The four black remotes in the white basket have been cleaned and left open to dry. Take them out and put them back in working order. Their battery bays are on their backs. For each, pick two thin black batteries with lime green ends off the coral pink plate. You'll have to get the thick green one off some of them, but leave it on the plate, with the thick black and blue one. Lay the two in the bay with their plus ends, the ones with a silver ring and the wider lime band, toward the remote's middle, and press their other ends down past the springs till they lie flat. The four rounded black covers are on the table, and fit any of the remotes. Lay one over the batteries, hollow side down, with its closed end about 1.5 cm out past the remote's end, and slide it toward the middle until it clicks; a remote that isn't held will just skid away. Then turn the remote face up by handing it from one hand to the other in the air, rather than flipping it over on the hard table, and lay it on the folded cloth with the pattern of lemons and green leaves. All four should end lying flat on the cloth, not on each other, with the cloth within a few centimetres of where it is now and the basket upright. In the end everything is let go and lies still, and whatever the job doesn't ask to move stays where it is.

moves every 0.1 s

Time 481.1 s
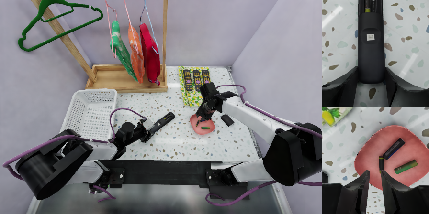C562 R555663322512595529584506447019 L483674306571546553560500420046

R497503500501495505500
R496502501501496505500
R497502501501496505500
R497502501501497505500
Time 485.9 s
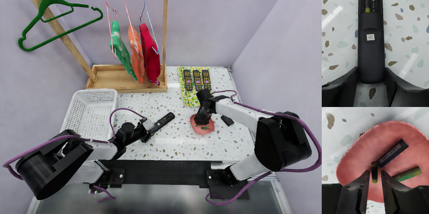C562 R555675317511598517586499449019 L483674306571546553560500420046

R501501503
R502501505
R502501505
R503499508
R504499511
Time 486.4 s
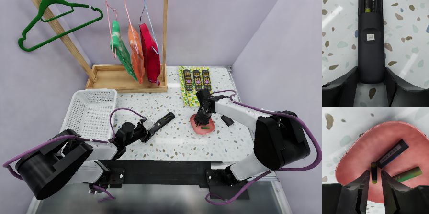C562 R555676317511598516586498449018 L483674306571546553560500420046

R504499511
R503499509
R503499506
R504499506
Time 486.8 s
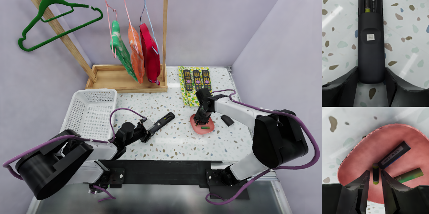C562 R555676318511598516586498449018 L483674306571546553560500420046

R504499506
R503499506
R502499504
R500499503
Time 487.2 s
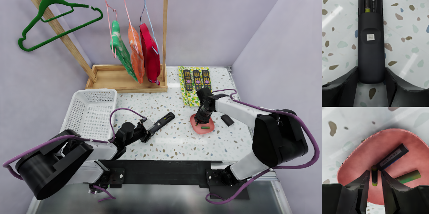C562 R556676319511598516586498449018 L483674306571546553560500420046

R499499502
R499499502
R499499501
hold
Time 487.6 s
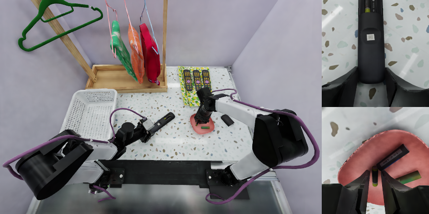C562 R556676320511598517587498450018 L483674306571546553560500420046

hold
hold
R499500500499500501482
R499499500499500501482
R499499500499500501490
